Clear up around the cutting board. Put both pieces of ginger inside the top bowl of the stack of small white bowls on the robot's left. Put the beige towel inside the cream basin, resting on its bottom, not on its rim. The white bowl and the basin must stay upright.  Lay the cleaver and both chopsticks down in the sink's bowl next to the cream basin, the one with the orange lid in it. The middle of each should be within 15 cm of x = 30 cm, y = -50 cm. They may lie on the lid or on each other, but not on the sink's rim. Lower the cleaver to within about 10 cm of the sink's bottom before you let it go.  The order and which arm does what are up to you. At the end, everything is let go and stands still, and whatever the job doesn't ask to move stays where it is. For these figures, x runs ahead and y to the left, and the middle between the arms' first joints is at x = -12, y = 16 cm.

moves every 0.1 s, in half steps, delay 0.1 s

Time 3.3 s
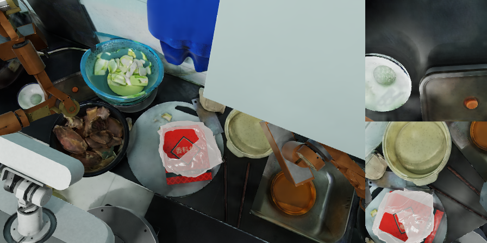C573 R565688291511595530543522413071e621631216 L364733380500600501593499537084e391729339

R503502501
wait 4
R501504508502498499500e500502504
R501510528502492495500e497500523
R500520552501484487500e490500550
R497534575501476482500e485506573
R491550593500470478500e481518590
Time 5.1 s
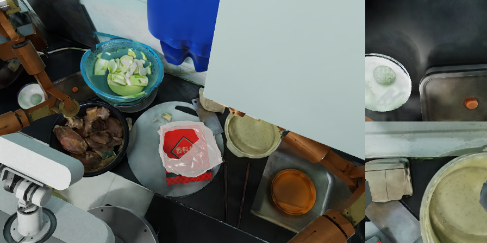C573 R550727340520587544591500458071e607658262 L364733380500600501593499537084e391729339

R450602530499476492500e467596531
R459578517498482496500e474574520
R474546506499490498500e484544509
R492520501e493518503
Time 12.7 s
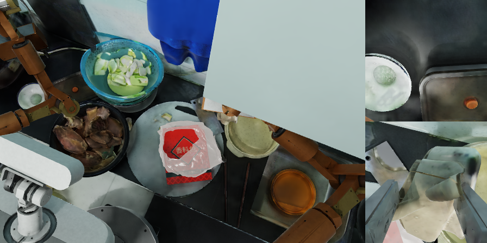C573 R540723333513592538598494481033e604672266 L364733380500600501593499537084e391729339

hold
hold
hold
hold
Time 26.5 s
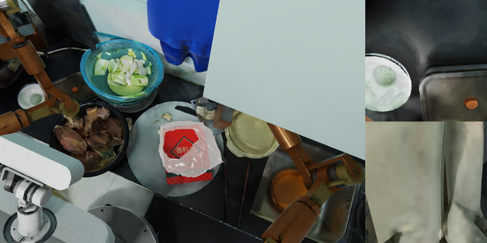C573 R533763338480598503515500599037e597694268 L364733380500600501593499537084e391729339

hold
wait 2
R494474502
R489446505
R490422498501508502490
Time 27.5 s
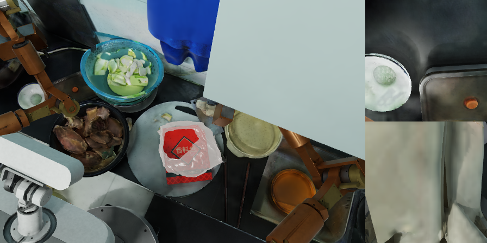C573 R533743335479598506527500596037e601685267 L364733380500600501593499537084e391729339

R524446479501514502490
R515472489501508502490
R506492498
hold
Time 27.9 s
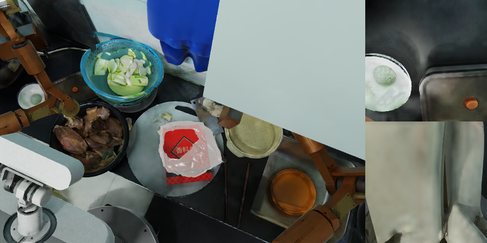C573 R537734331479597507535500594037e606681262 L364733380500600501593499537084e391729339

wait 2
R540510486497512499490e521510472
R632526452494540496490e559526406
R703534415493560488490e583524357
R675524421493550483490e564506378
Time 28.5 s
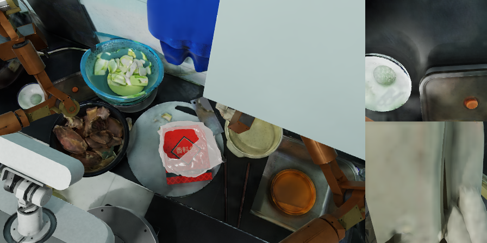C573 R547735327480598509546501589037e610683255 L364733380500600501593499537084e391729339

R578510459496520491490e527496445
R513502490
hold
hold
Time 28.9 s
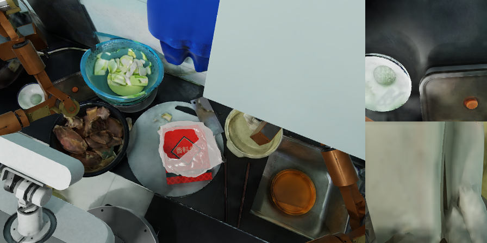C573 R570738317490599509565500576037e619685239 L364733380500600501593499537084e391729339

hold
R504530500e500512494
R513594499e500538480
R521644489e500556468
R519624483e498548470
R508558488e498522486
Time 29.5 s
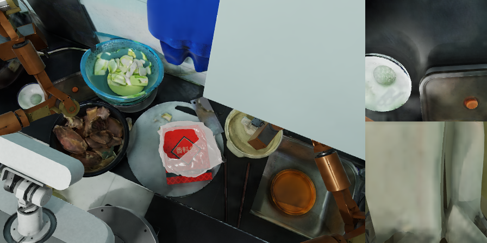C573 R572755317489599510564500577037e619690236 L364733380500600501593499537084e391729339

R501510497
hold
hold
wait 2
R500500500500500500540
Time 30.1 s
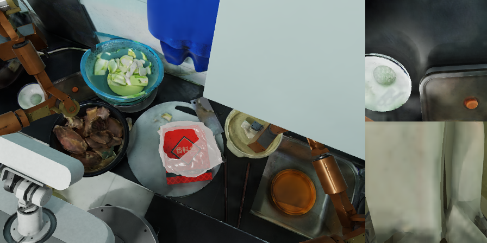C573 R573762315489599509565500576037e618693234 L364733380500600501593499537084e391729339

R500498500500500500540
R500498500500500500526
R500498500
R500496500
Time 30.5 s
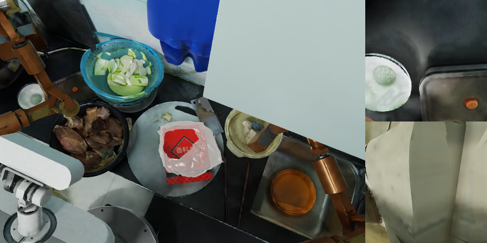C573 R573762316489599509565500576078e619693234 L364733380500600501593499537084e391729339

R500492500
R502476499
R505462496
R507448495
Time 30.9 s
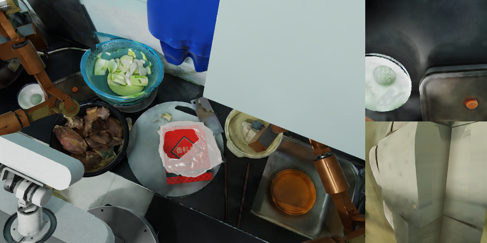C573 R573759315489599509564500577079e619692234 L364733380500600501593499537084e391729339

R507442495
R507450497
R506458498
R504476498
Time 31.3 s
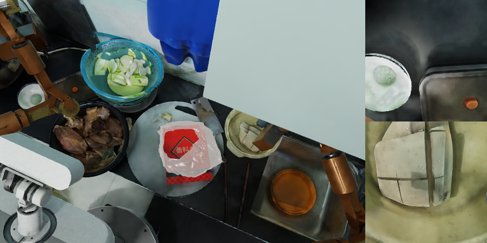C573 R575748314489599509564500577079e620688234 L364733380500600501593499537084e391729339

R500492500
hold
hold
hold
R494476500499506498460
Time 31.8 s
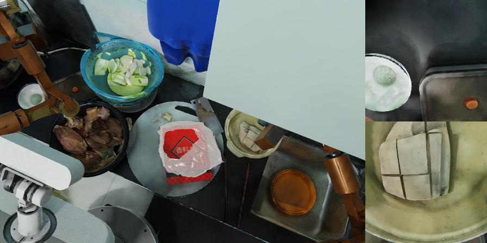C573 R575746315489599510564499576079e620686234 L364733380500600501593499537084e391729339

R487454501500510496460
R482434503500512494460
R477426501500512494462
R477434503502510495477
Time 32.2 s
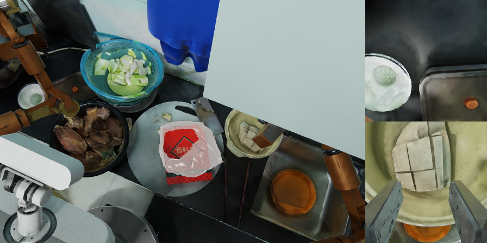C573 R573738314493599509570499572029e620685237 L364733380500600501593499537084e391729339

R484446502500510496495
R493470503
R497490503
hold
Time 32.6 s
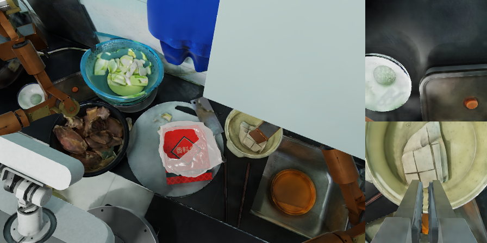C573 R570726315496599510574496567002e618682243 L364733380500600501593499537084e391729339

hold
hold
R493502499e496504506
R473508498497506497500e486514523
R450512495495512493500e470524547
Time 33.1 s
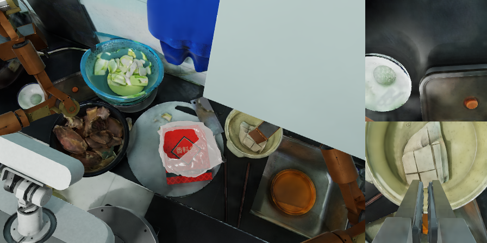C573 R569727314497600509575497566002e616683245 L364733380500600501593499537084e391729339

R430512494496516491500e457532563
R420512494495520489500e445536575
R415508494497522488500e435538579
R420502494502520488500e433534573
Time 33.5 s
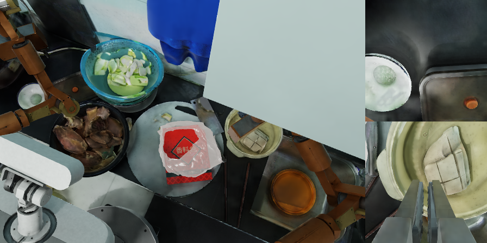C573 R554729313505600505584493554002e608690257 L364733380500600501593499537084e391729339

R430498494504518490500e439528562
R444496495505516491500e449520549
R464496498504508494500e467512531
R487498499e486504512
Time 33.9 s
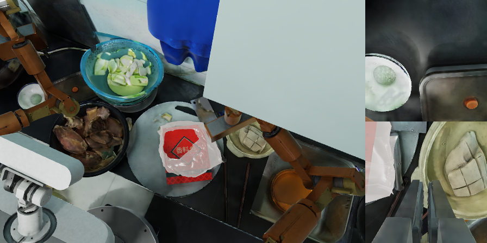C573 R542729312512599506589486543002e597695268 L364733380500600501593499537084e391729339

hold
hold
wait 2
R498514501e503502497
R494552500e512504486
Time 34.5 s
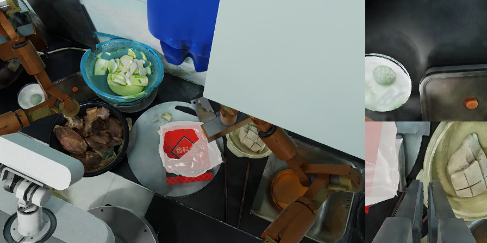C573 R540729312513599507589485543002e595696270 L364733380500600501593499537084e391729339

R493594494e522504474
R496622484e527504465
R500626474e528502464
R505608470e524500468
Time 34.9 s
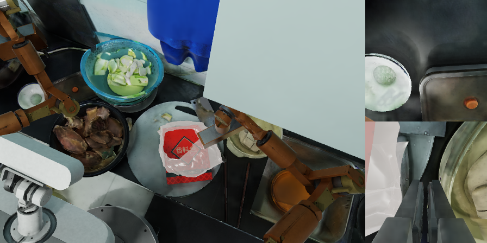C573 R538746311513599508589485543002e599696265 L364733380500600501593499537084e391729339

R505570476e516500480
R502528488e505500491
R501506497
R500500500
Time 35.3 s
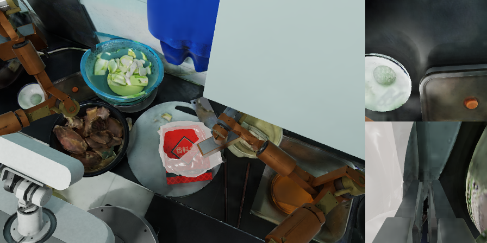C573 R539762305514599506589485543002e602697261 L364733380500600501593499537084e391729339

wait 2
R495500498e497502503
R484500494e492506508
R482500492e490506508
R490500496e495502504
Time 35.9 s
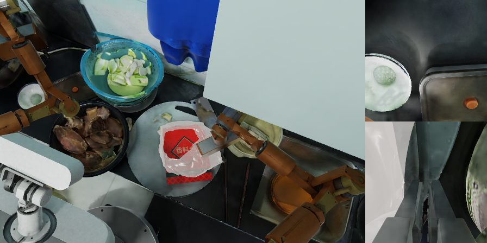C573 R538762305514599507589484542002e602697261 L364733380500600501593499537084e391729339

hold
hold
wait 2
R500502500500500500528
R500504500500500500528
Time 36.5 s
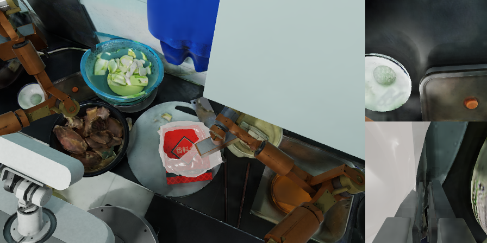C573 R537762305514599507589484542010e601697261 L364733380500600501593499537084e391729339

R500506500500500500511
R499506498
R500504500
R498504501e502486504
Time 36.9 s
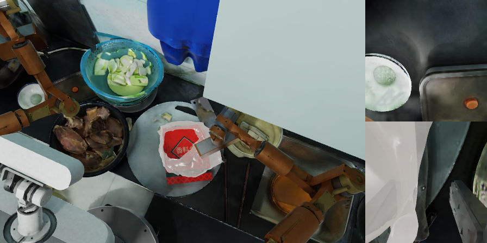C573 R537762305514599507589484542030e601697261 L364733380500600501593499537084e391729339

R500504500e504484505
R501504502
R500504500
R500504500
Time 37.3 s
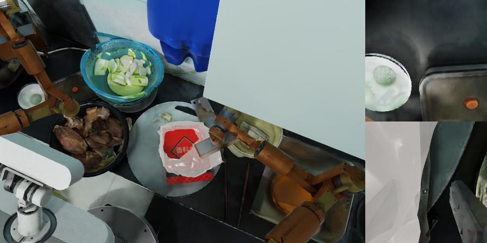C573 R537763305514599507589484542030e601696262 L364733380500600501593499537084e391729339

R500504500
R500506500
R500506500e503488503
R500504500e502484504
R501502502
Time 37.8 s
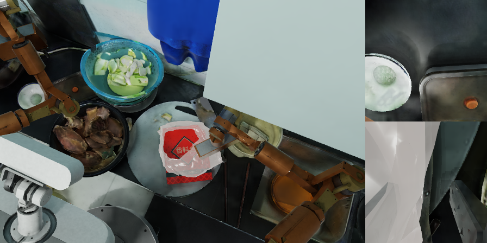C573 R537765304514599507589484543030e602695262 L364733380500600501593499537084e391729339

R500504500
R500504500
R500506500
R500506500
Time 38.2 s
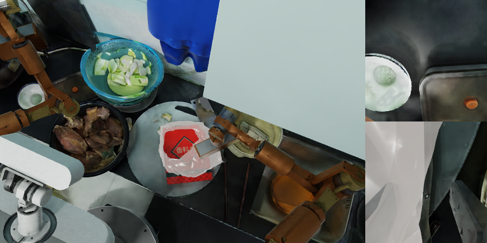C573 R537765305514599507589484542030e602694262 L364733380500600501593499537084e391729339

R500504500e502488504
R500504500e502486504
R501504502
R501504502
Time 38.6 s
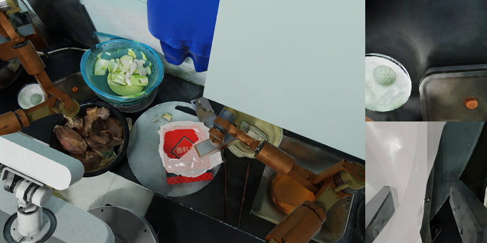C573 R537766305514599507589484542030e602693262 L364733380500600501593499537084e391729339

R500504500
R500504500
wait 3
R500498500
R500496500
hold
R500500500500500500470
R500500500500500500470
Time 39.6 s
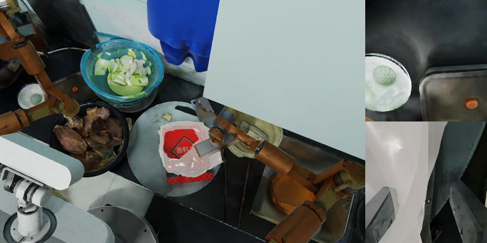C573 R537767305514599507589484542030e602693263 L364733380500600501593499537084e391729339

R500500500500500500483
R500500500500500500483
R500500500500500500483
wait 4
R499498509
R500494520
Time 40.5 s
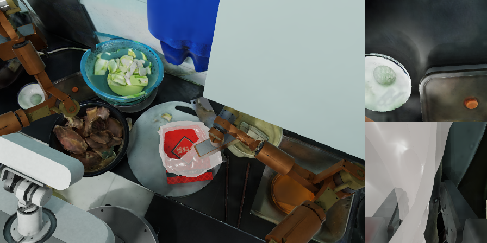C573 R536767305514599507589485542017e602693263 L364733380500600501593499537084e391729339

R499494524
R497496525
R498496522
R499494518503500503490
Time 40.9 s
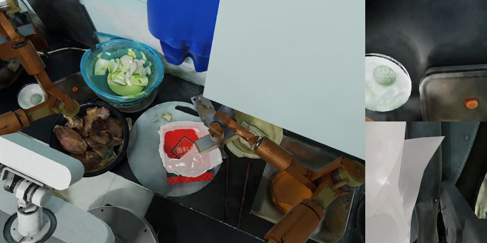C573 R537766309514599506589484543017e601693264 L364733380500600501593499537084e391729339

R498488510513500505490
R498482505521500509490
R501480502519500509490e533472471
R503478501516500508490e530470472
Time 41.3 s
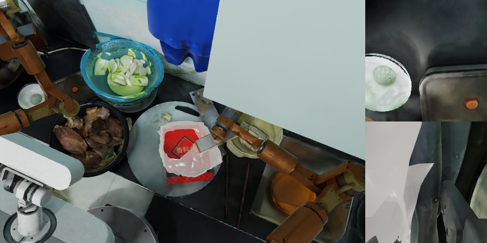C573 R535764311509598516590485542017e603691262 L364733380500600501593499537084e391729339

R493470503510500504490
R484466502
R488440503497500497490
R496418500492500497490
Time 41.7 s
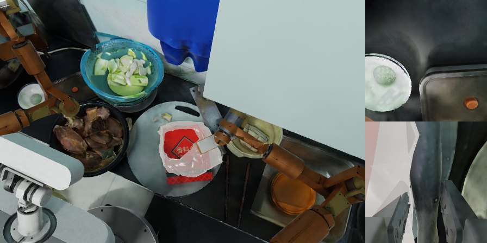C573 R535757311507598521590484540017e606686260 L364733380500600501593499537084e391729339

R504412488487500495490e490440528
R508418473482500492490e489438526
R515434459485500491490
R519450447488500492490
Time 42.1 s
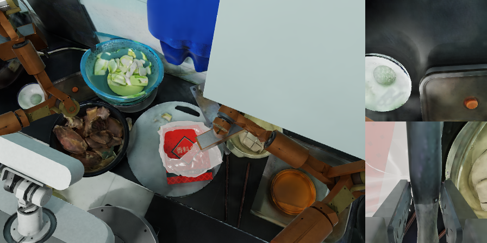C573 R535742307511599512589485542017e604677265 L364733380500600501593499537084e391729339

R512474467494500496490
R503492492
hold
hold
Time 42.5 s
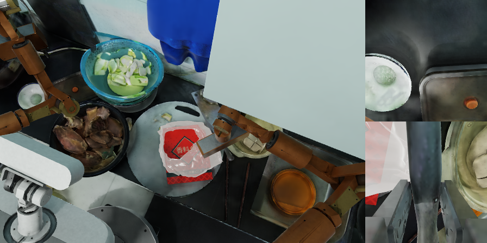C573 R537736301515599506589484544017e604673265 L364733380500600501593499537084e391729339

hold
R504502500e504500494
R520504496498498501490e515496483
R540508492494496502490e528492464
R562510487494496502490e540488446
R579512482494496500490e548484428
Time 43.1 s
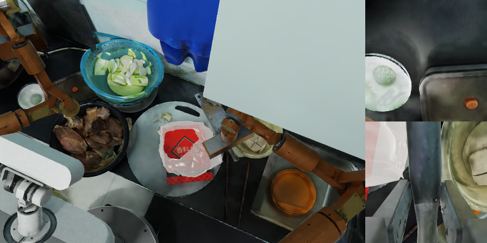C573 R543737300513599505588486546017e609671259 L364733380500600501593499537084e391729339

R593514474492496501490e553480413
R605516467493494505490e556476394
R617514458495494504490e555472377
R623512447495494504490e549468367
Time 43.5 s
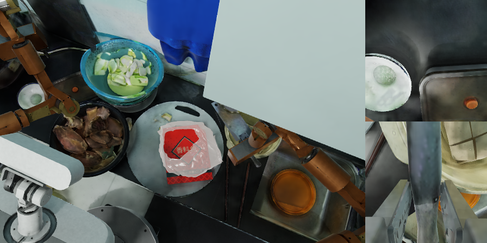C573 R563740294511599501585490551017e619667240 L364733380500600501593499537084e391729339

R626508439496494506490e539466358
R629506429498496505490e529464351
R626504422502496504490e515462349
R620500413502494504490e502460350
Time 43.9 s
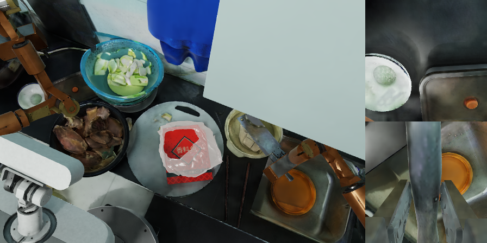C573 R589741282507600500582494556017e627660211 L364733380500600501593499537084e391729339

R616494409503496501490e491460354
R607490408504496500490e480462359
R597490405506496498490e471462369
R585490408506498498490e465466380
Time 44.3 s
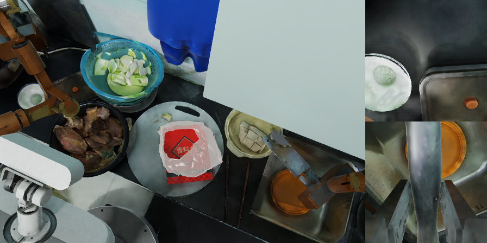C573 R610740266506600502579494560017e626653184 L364733380500600501593499537084e391729339

R572488414506498498490e461470397
R559488423505498496490e461474412
R547488437e467480431
R533492454503500497490e474486452
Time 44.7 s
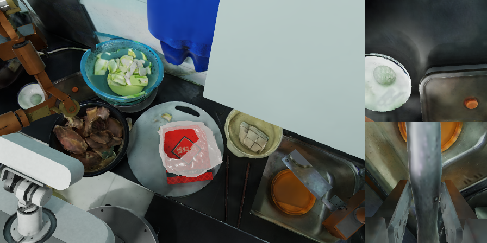C573 R627738246508599506577490563017e618646161 L364733380500600501593499537084e391729339

R519496473e483490470
R508498488e493496488
hold
hold
